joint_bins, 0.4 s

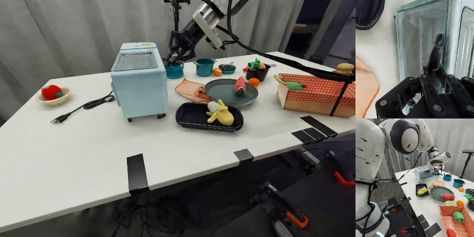R joints -20 35 26 -96 42 132 -13, 712 170 192, 14 70 -69, 16 68 72, 24. Camera 140 393 375, 72 -31 -62, -42 -91 -3

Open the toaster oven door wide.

108 136 134 125 149 116 97 1
